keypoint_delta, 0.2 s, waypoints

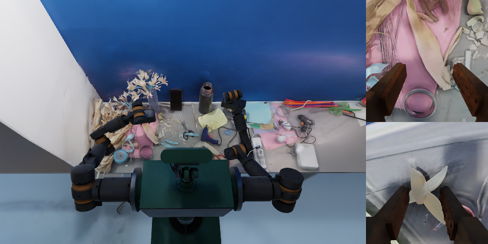R 310 1248 805, 1 96 26, 97 5 -24, 26. L -237 1130 631, -4 98 20, 99 1 16, 39. Camera 1266, -1 87 49, 100 1 0

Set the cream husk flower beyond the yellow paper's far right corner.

R500500500505500499495500501 L500500500505500500496500499
